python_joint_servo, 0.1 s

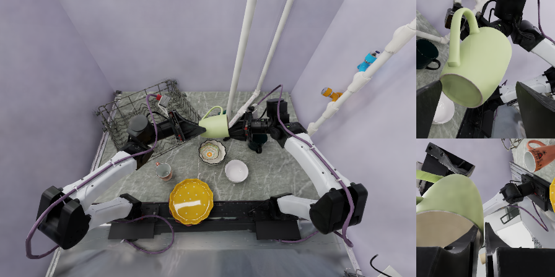R joints 13 72 59 -27 -58 69, 240 -81 295, 20 93 -32, -28 -26 -92, 6. L joints -29 66 42 33 40 -53, 241 21 332, 36 -93 12, -66 -16 74, 89. Camera -123 6 855, 52 -2 -86, -1 -100 2
right.servo_j([0.231, 1.253, 1.035, -0.463, -1.018, 1.198])
right.gripper.move(0.006)
left.servo_j([-0.508, 1.148, 0.728, 0.569, 0.690, -0.932])
left.gripper.move(0.089)

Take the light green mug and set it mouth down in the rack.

right.servo_j([0.284, 1.245, 1.025, -0.432, -1.077, 1.208])
right.gripper.move(0.000)
left.servo_j([-0.516, 1.145, 0.726, 0.572, 0.689, -0.931])
